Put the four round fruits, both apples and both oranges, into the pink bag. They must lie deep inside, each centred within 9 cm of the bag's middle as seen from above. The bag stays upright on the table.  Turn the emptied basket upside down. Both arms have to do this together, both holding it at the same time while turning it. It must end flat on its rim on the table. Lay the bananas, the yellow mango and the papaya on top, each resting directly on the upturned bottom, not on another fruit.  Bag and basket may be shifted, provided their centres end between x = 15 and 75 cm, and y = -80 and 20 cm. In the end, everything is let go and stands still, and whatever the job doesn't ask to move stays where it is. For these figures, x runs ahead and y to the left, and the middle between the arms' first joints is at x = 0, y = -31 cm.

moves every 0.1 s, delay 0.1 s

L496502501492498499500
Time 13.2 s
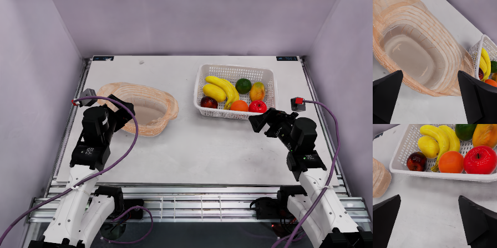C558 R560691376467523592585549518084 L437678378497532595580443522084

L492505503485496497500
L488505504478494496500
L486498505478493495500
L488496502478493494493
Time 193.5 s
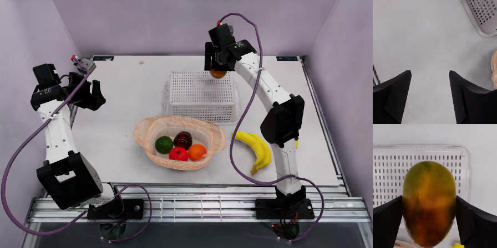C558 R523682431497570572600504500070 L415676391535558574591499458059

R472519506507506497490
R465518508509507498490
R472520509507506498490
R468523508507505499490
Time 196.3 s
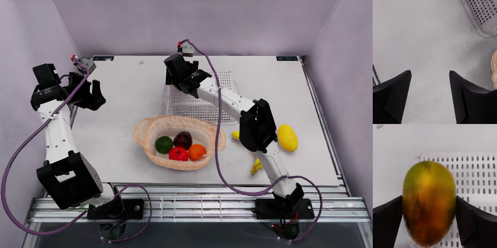C558 R487695430493551586599512502070 L415676391535558574591499458059

R501506501
R500496500
R501495500
R501496500
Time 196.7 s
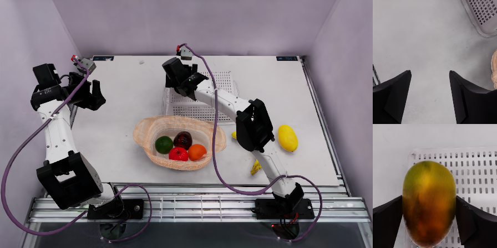C558 R487699430496551586600509499070 L415676391535558574591499458059

R501496499
R501497499
R500497499
R500497499
R500496499
R500496499
R500496499
R500496499
R500496499
R501496500
R500497499
R500497499
R500497499
R500497500500500500514
R500497500500500500514
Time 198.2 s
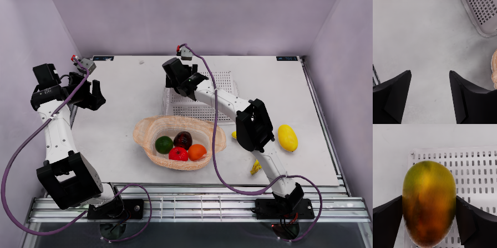C558 R487699430496551586600509499070 L415676391535558574591499458059

R500496500500500500513
R500496500
R500496500
R500496500
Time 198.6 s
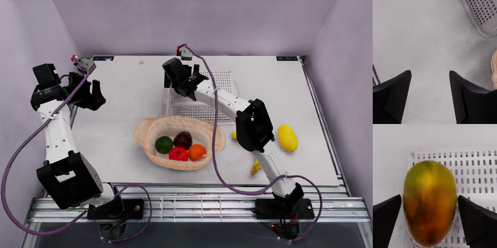C558 R487699430496551586600509499082 L415676391535558574591499458059

R500495500
R500487501
R501480501
R504468500
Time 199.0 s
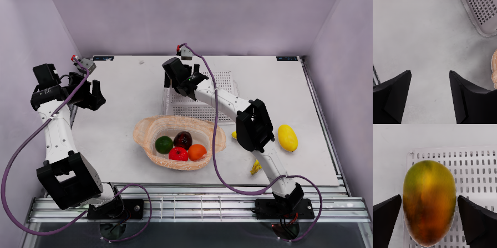C558 R487697430496551586600509499082 L415676391535558574591499458059

R508464498
R521471490496501498500
R532477484492502497500
R539484479490503496500
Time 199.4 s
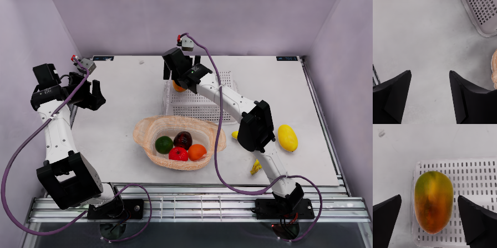C558 R488685429495550587599511499082 L415676391535558574591499458059

R544492479487503495500
R548502480484503493500
R550512480481503491500
R537520485484502492500
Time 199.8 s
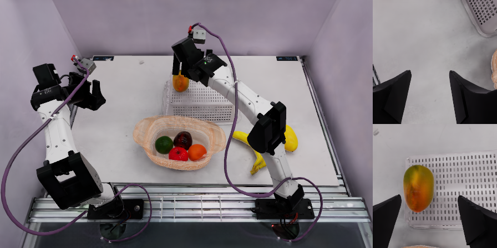C558 R500674422498556583599509496082 L415676391535558574591499458059

R536520485483500492500
R538517483483499493500
R545515481481498492500
R550514480482498494500
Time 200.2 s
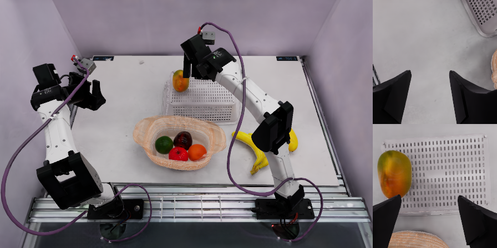C558 R510677418503566575600502493082 L415676391535558574591499458059

R551517478482496494500
R549521477482494495500
R533521483486494496500
R530523485489494498500
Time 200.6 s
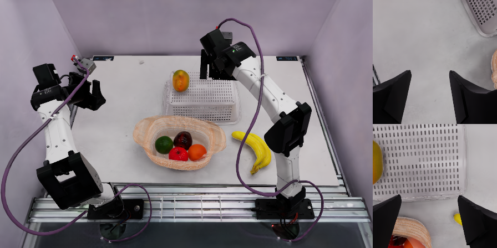C558 R525675412505575566600499493082 L415676391535558574591499458059

R531526483491493499500
R538528481491493501500
R528518491495494502500
R526512495500494504500
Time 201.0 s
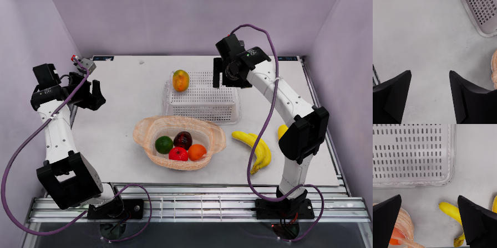C558 R537680404504581559600498497082 L415676391535558574591499458059

R524516494501492505500
R532524488500492505500
R525519495500494504500
R524515497503493504500
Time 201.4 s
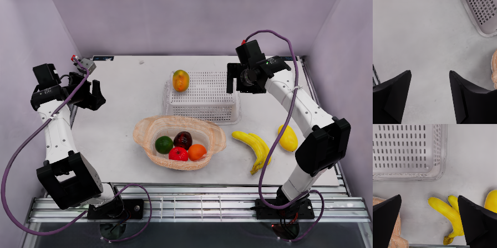C558 R547681399499580560600502499082 L415676391535558574591499458059

R523517496503492504500
R530525490502491504500
R524520495501493503500
R523517496503492503500
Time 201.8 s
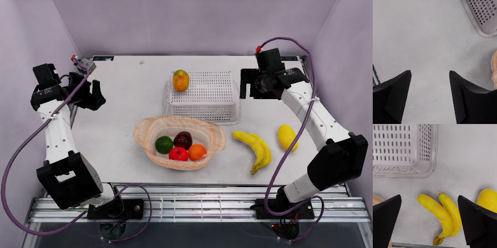C558 R557683395494578563600506502082 L415676391535558574591499458059

R523519496503491503500
R530526489502491504500
R525522493501493503500
R523518494503492503500
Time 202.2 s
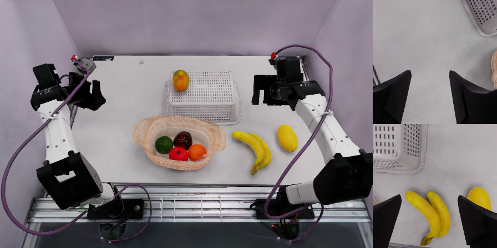C558 R567685390491575566600509504082 L415676391535558574591499458059

R523519494504491503500
R531525489503491503500
R524522493502493502500
R522519494503492502500
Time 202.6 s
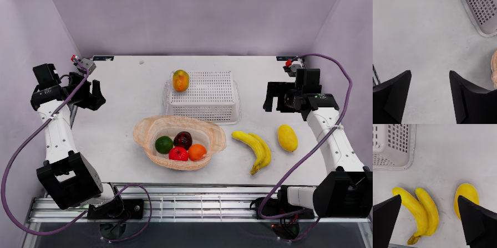C558 R577687386488571569599511506082 L415676391535558574591499458059

R522519494504491502500
R531524488505492503500
R524521492503493503500
R520522492505492502500
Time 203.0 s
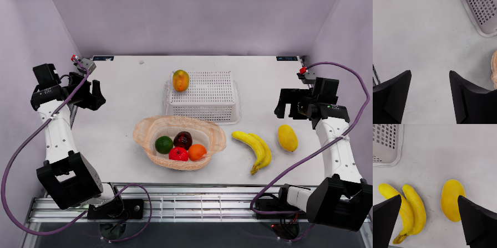C558 R587689381488567573599511507082 L415676391535558574591499458059

R519523494506491502500
R523529490505493503500
R521525492505494502500
R510525498504492502500
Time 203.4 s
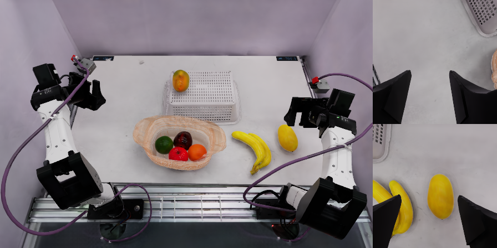C558 R596693377487564576599511507082 L415676391535558574591499458059

R502526500504492502500
R499528501503493502500
R499527501502494502500
R500523502502495502500
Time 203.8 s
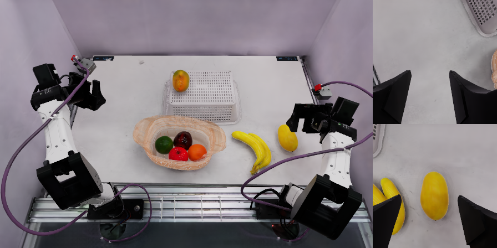C558 R598698376485561578599511510082 L415676391535558574591499458059

R501520502502496502500
R501521501501496503500
R500522500500496503500
R500522500500496503500
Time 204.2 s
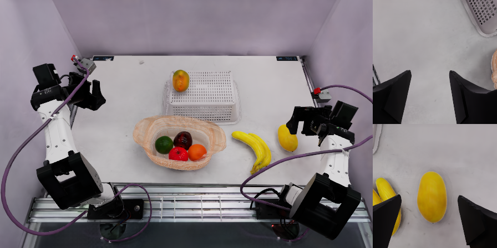C558 R599701376486560579599510511082 L415676391535558574591499458059

R499520500500496503500
R498519500499496504500
R497516500499496504500
R497516500498496504500
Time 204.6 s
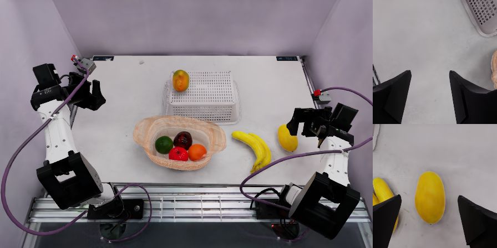C558 R600702376486558580599509511082 L415676391535558574591499458059

R497517499498496504500
R497517499498497504500
R497516499498497504500
R497510499499498502500
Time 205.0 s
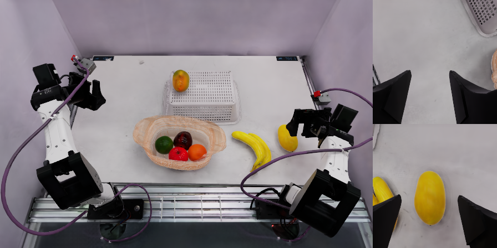C558 R599705376483559579599511513082 L415676391535558574591499458059

R498502501
hold
hold
hold
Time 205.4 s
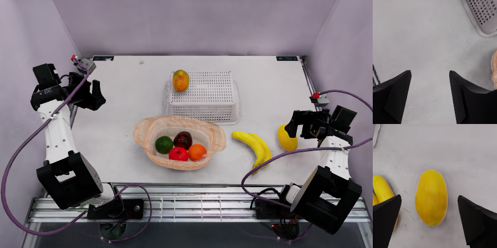C558 R599706376481559579598512514082 L415676391535558574591499458059

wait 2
R499512499499499500500
R499525498
R499533498499498500500
R499534499
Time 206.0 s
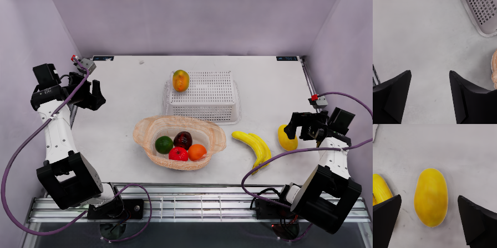C558 R598710375481559578598513515082 L415676391535558574591499458059

R500527503
R500521505503498498500
R500517506504499498500
R501515506503499499500
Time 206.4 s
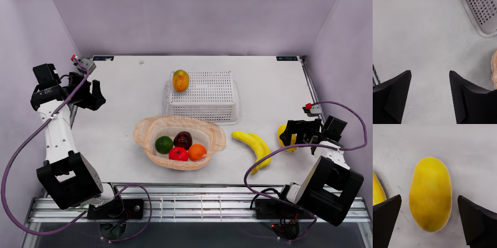C558 R598721374479561577598514515082 L415676391535558574591499458059

R501509506503499499500
R500508506
R499507504
R498508503
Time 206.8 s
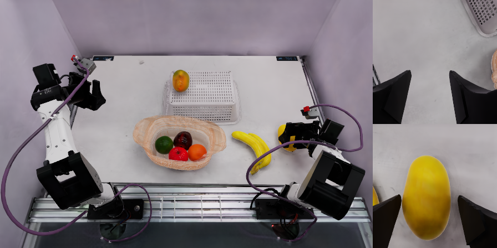C558 R598725374480560578598513516082 L415676391535558574591499458059

R498508502
R498508502
R497507502
R497503502
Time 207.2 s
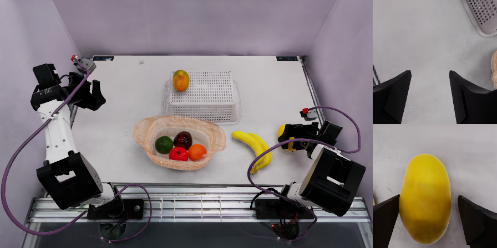C558 R598727375480559578598512516082 L415676391535558574591499458059

R498497502
R498496502
R498496502
R498496502
R498496502
R498496502
R498496502
R498496502
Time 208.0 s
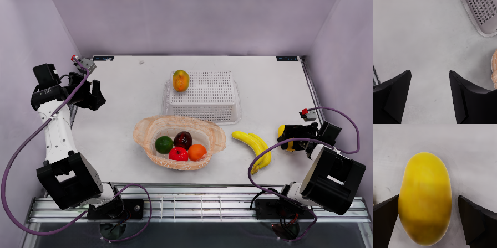C558 R598728374480559578598512516082 L415676391535558574591499458059

R499496503
R500496503
R501497502
R501498501
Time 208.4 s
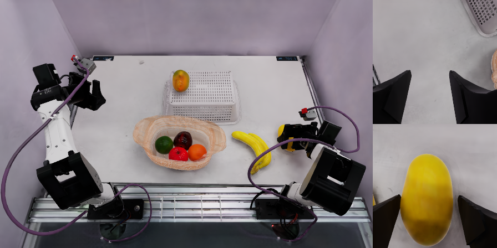C558 R597727375479559578598512517082 L415676391535558574591499458059

hold
R500500500500500500460
R500500500500501500460
R500500500500501500468
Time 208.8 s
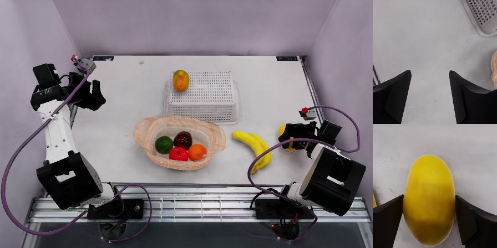C558 R597726375479559578598512517070 L415676391535558574591499458059

R501500500500501500472
R501501500500500500472
R501501500500500500472
hold
R500491498
R500480497
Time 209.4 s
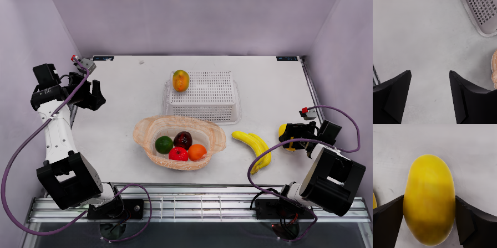C558 R597726375479559578598513517067 L415676391535558574591499458059

R498461495
R497448495
R482448502496499500490
R466456507491499502490
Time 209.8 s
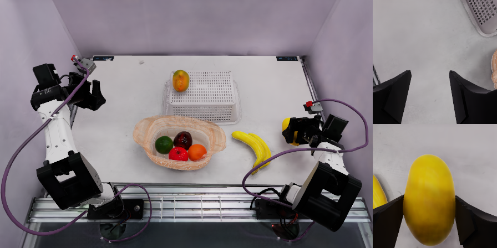C558 R598712376481555581598509517067 L415676391535558574591499458059

R457476512487499503490
R462490512486503503490
R472498513486507501490
R486503509489509500490
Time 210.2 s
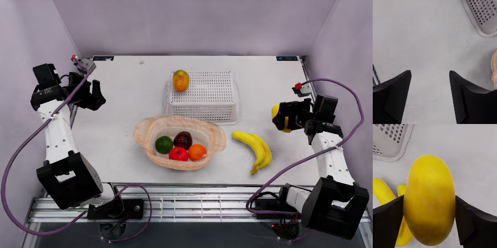C558 R583700382473559576596511525067 L415676391535558574591499458059

R487499513492510499490
R485495517494510498490
R476490523494509497490
R485493519496508497490
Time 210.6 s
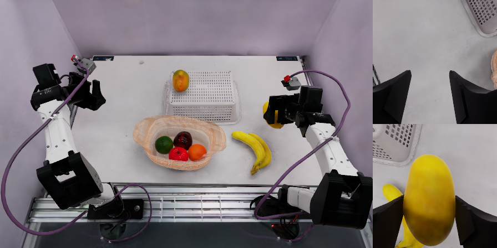C558 R574698386475564572597513522067 L415676391535558574591499458059

R487493520497510497490
R486494520497511497490
R478491525497511497490
R483493520498508497490
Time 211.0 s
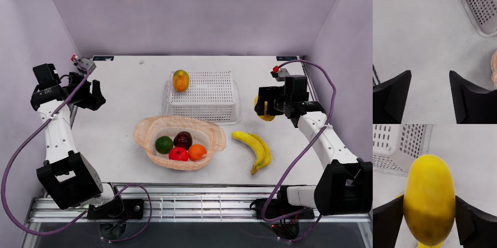C558 R566694392478566571597512519067 L415676391535558574591499458059

R486494520498510497490
R486494521498511497490
R476491526498511496490
R483494521499509497490
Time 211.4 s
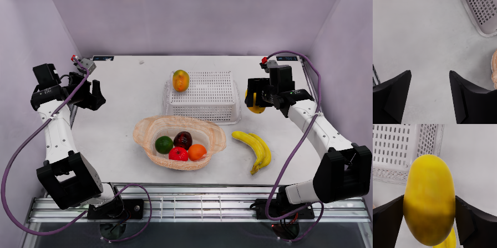C558 R557691398481568571598512515067 L415676391535558574591499458059

R485496520500510497490
R486496521500511496490
R478493527500511496490
R482495522500509497490
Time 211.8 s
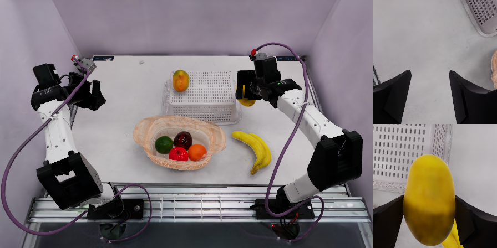C558 R548688404484568572599511511067 L415676391535558574591499458059

R485497521501510497490
R486498520501511496490
R477494526502511496490
R482496521502509497490
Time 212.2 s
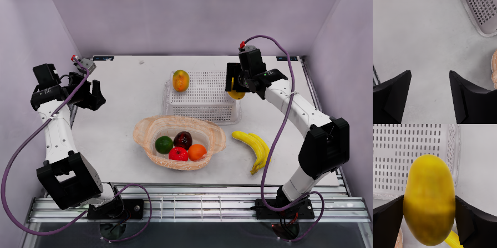C558 R539685411488567573599511507067 L415676391535558574591499458059

R484498521502509497490
R485498521502509497490
R477494528503509497490
R483498521503507497490
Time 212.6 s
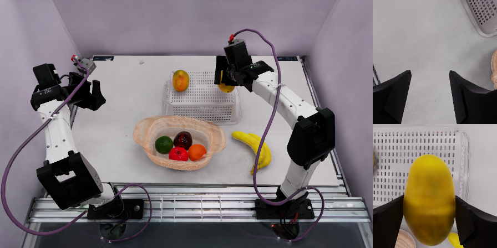C558 R530683417490565575599512503067 L415676391535558574591499458059

R483502520502507497490
R484503520503507497490
R475497528505506498490
R481500521504505497490
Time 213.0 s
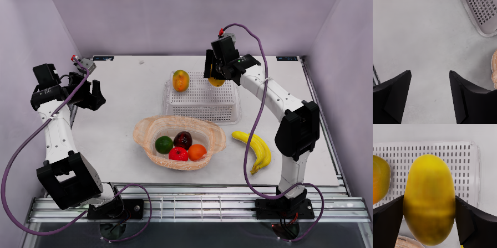C558 R521681424491563577599513502067 L415676391535558574591499458059

R483513518503505497490
R488523516502505497490
R489524517503505497490
R491525516504504498490
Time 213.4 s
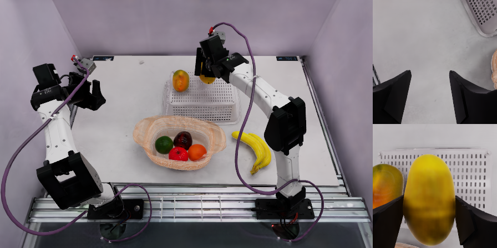C558 R514684428491562578599512502067 L415676391535558574591499458059

R495521513505504499490
R499517510505505499490
R502518508504505499490
R503514507504505498490
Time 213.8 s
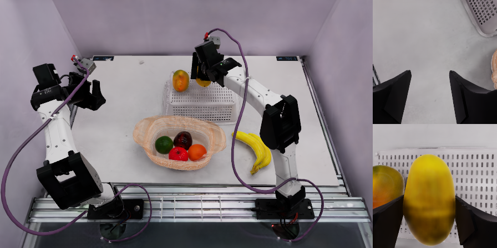C558 R511690430491562578599513502067 L415676391535558574591499458059

R503514507503504498490
R503513506503504498490
R503515506503504498490
R504518505502504497490
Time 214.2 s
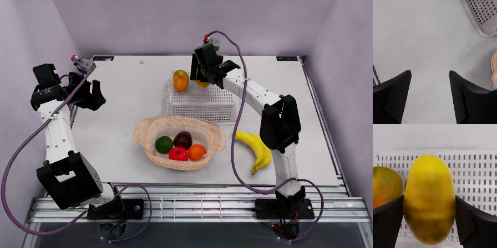C558 R510692430490560579599513502067 L415676391535558574591499458059

R504518504502504497490
R503516505502504497490
R504514504502504497490
R504512504502504497490
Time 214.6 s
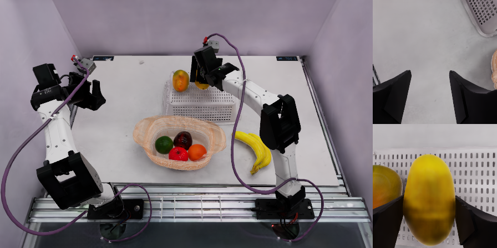C558 R510694430490560579599513502067 L415676391535558574591499458059

R505512504502504497490
R506511504501504497490
R506511504501504497490
R506510504501504497490
